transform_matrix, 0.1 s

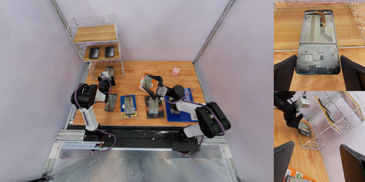R 305 -49 264, 25 95 20, 60 -31 73, 83. L 476 287 79, 99 8 -14, 8 -100 -2, 76. Camera -114 11 864, 51 2 -86, 2 -100 -1
right matrix: -0.758 0.603 0.250 0.305 0.062 -0.315 0.947 -0.049 0.650 0.733 0.201 0.264; gripper: 0.083
left matrix: 0.138 0.076 0.987 0.476 -0.012 -0.997 0.079 0.287 0.990 -0.023 -0.137 0.079; gripper: 0.076

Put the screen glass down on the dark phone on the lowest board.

right gripper: 0.084
left matrix: 0.069 0.114 0.991 0.482 -0.001 -0.993 0.114 0.294 0.998 -0.009 -0.069 0.092; gripper: 0.062
